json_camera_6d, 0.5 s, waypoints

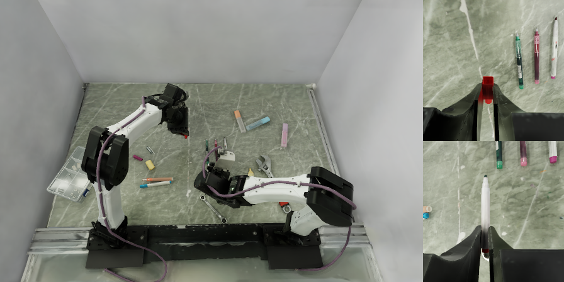R -8 136 950, -21 -34 92, 95 16 27, 8. L -104 -36 1028, 30 15 94, 95 -4 -30, 11. Camera 968, 3 -52 -85
{"right": {"position": [-0.008, 0.136, 0.950], "rotation": [0.241, -0.928, -0.285, 0.948, 0.162, 0.275], "gripper": 0.008}, "left": {"position": [-0.104, -0.036, 1.028], "rotation": [0.003, -0.988, 0.154, 0.954, -0.043, -0.296], "gripper": 0.011}}

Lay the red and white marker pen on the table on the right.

{"right": {"position": [0.067, 0.150, 0.964], "rotation": [0.036, -0.929, -0.368, 0.996, 0.003, 0.091], "gripper": 0.000}, "left": {"position": [-0.181, -0.002, 1.048], "rotation": [0.103, -0.958, 0.267, 0.994, 0.092, -0.056], "gripper": 0.000}}
